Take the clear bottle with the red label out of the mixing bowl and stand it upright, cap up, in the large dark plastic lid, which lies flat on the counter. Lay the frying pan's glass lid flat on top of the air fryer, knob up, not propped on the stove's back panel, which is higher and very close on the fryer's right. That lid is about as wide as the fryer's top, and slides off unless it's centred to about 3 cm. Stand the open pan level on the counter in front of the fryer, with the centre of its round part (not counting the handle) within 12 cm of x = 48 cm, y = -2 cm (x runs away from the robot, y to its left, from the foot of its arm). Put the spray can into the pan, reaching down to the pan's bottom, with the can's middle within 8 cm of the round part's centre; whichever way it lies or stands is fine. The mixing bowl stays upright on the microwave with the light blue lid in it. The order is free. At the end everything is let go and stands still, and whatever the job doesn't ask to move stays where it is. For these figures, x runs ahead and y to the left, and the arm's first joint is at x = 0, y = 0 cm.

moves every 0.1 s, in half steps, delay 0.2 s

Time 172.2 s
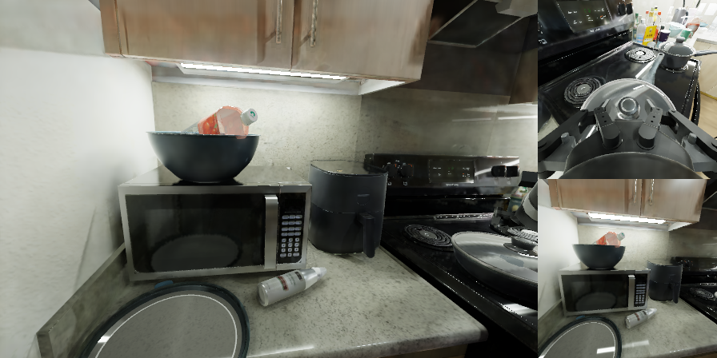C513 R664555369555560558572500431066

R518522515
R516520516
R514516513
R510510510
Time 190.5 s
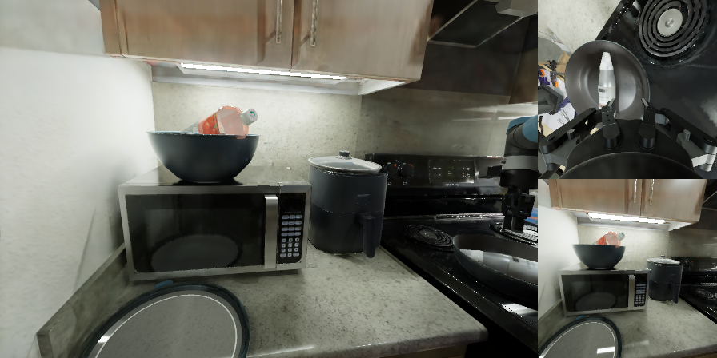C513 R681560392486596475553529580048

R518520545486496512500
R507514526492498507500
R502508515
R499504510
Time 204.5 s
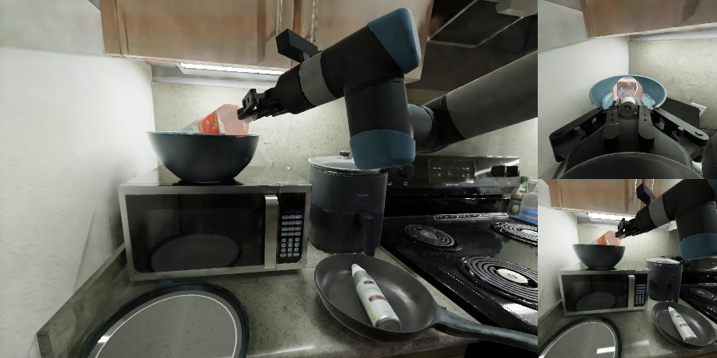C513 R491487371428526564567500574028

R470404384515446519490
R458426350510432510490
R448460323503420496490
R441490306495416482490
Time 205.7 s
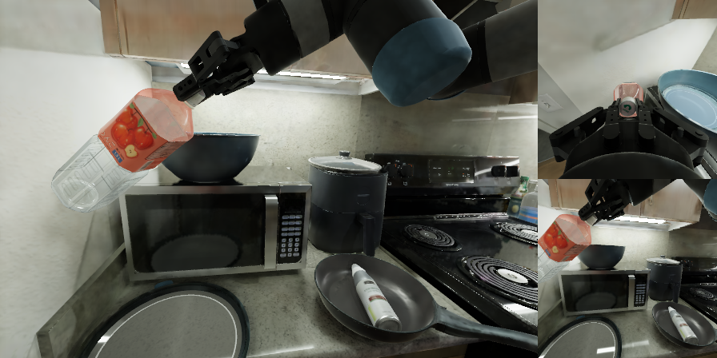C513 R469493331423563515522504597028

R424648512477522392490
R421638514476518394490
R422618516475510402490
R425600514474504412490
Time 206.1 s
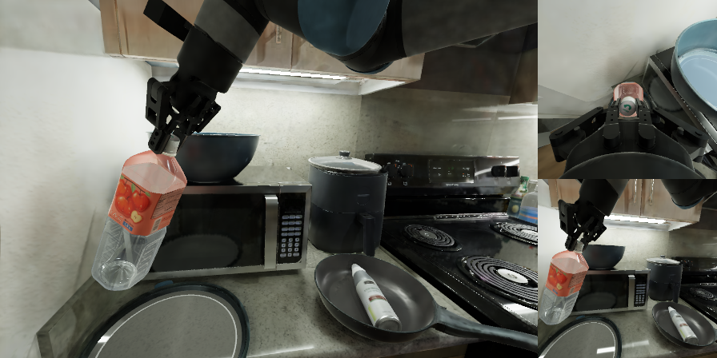C513 R460512333460591512533502594028

R438580512478502428490
R448564508481500442490
R464558506487500459490
R479554503491500475490
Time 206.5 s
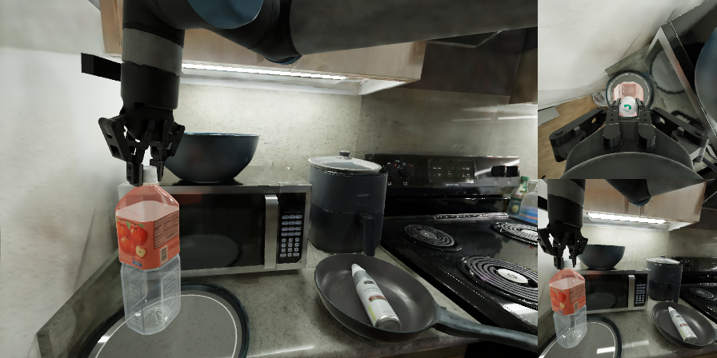C513 R452521335489599504535500594028

R489550501494500485490
R494546501496500493490
R497534499
R498522501
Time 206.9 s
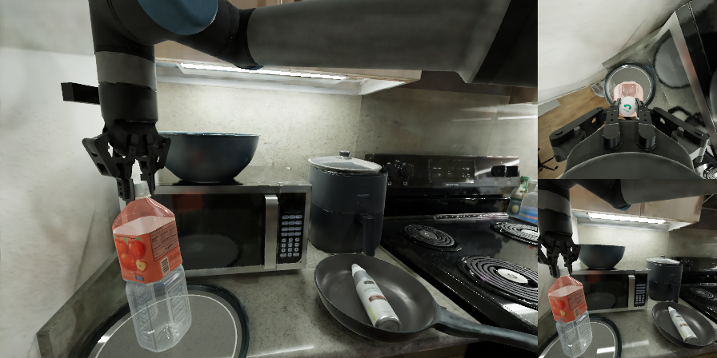C513 R449527335499600500535500594028

R500514500
R500510500
R500508500
R500508500
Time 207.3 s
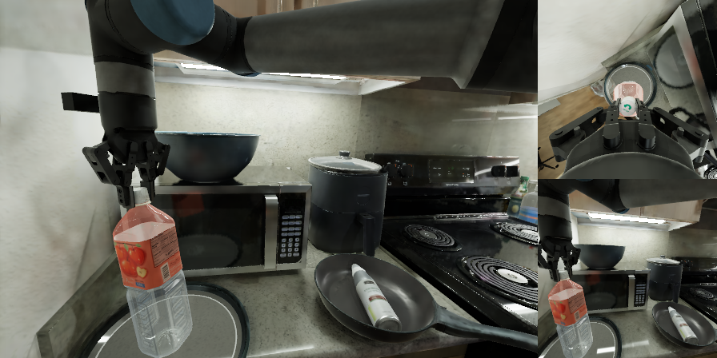C513 R449529335500600500535500594028

R500508500
R500506500
hold
hold
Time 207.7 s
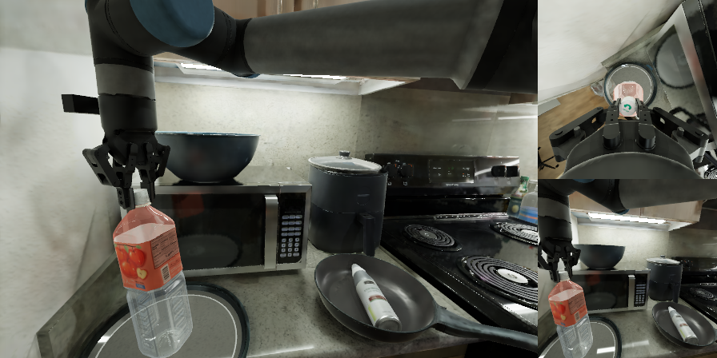C513 R449530335500600500535500594028

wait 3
R500496500503500505490
R500494500503500510490
R500492500505500513490
R500492500505500518490
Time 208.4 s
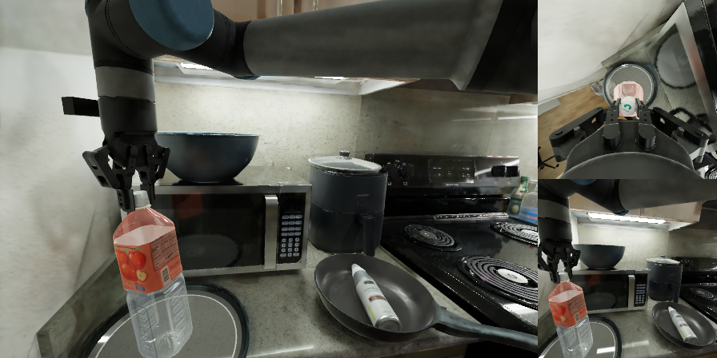C513 R449531335499600500535500594028

R500492500505500518490
R500494500505500518490
R501494502505500513490
R501494502503500510490
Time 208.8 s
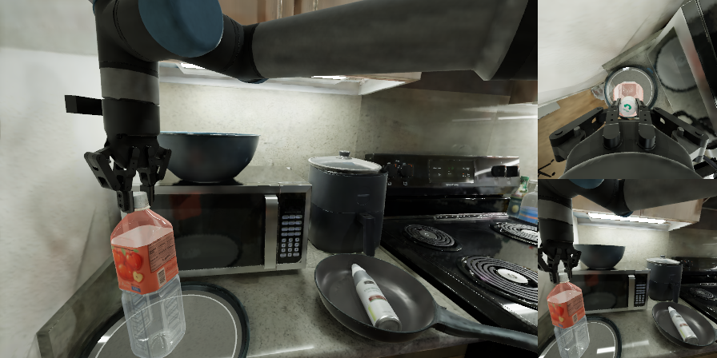C513 R449531335493600502535501594028

R501492502503500505490
R503492501
R503492501
R503492501
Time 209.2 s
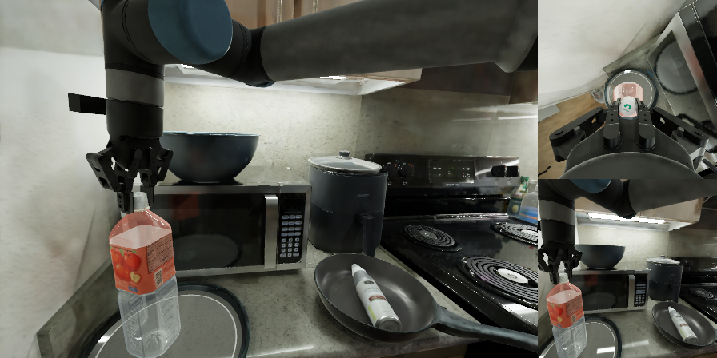C513 R449531335489599503535501594028

R503492501
R501492502
R501494502
hold
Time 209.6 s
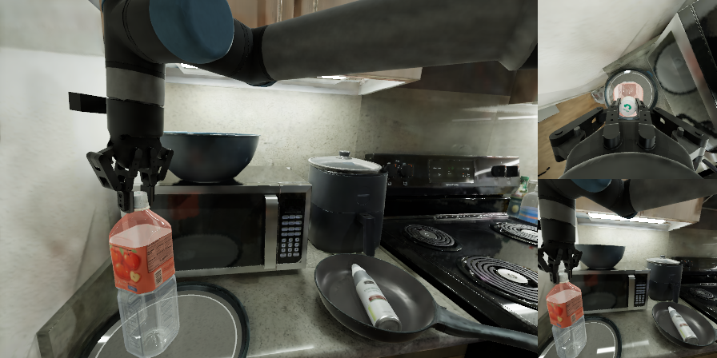C513 R449530335489599503535501594028

hold
hold
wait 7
R500502500500500500524
R500502500500500500524
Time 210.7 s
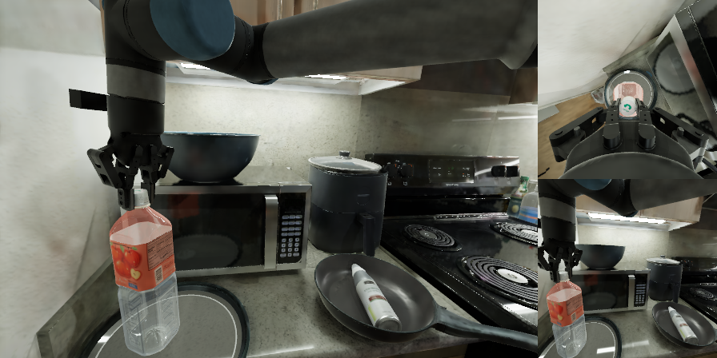C513 R449530335489599503535501594028

R500502500500500500524
R500502500500500500524
R500490500500500500518
R500480500
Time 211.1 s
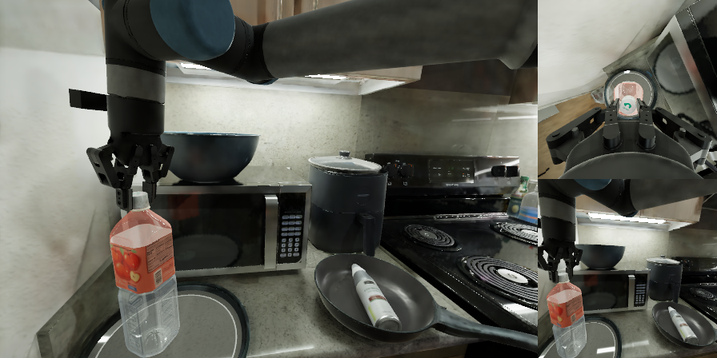C513 R449530335489599503535501594051

R500450500
R500422500
R500406500
R500400500
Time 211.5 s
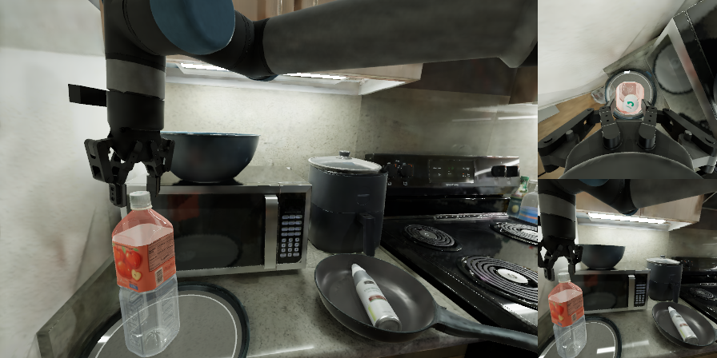C513 R449524335489599504535501594052

R500416500
R500434500
R500458500
R500476500
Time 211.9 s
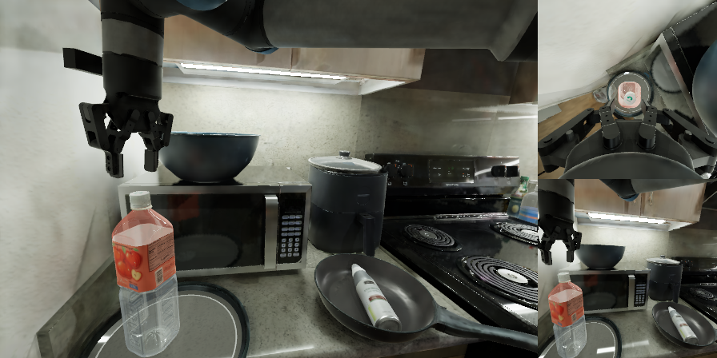C513 R449514335489599504535501594052

R500490500
hold
hold
hold
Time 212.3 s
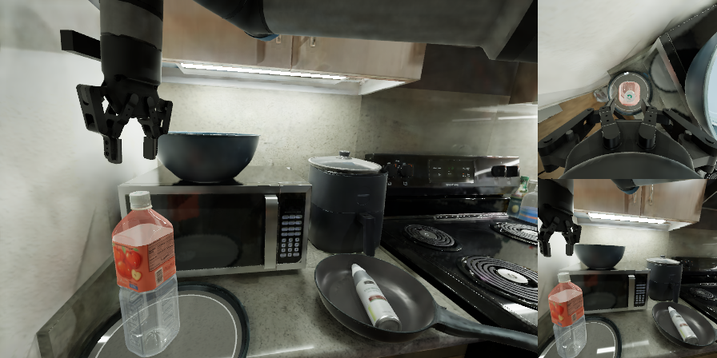C513 R449511335489599504535501594052

hold
hold
hold
hold
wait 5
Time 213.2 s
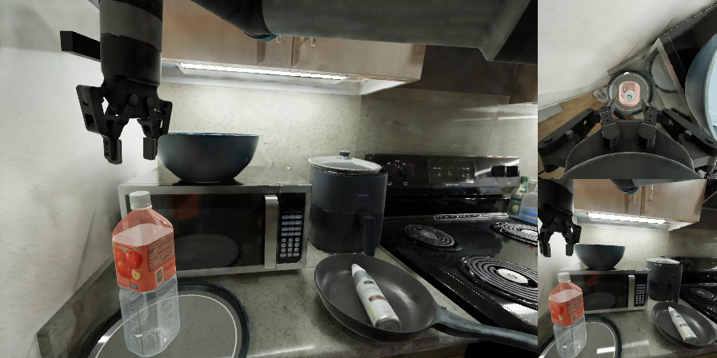C513 R449511335489599503535501594052

hold
hold
hold
hold
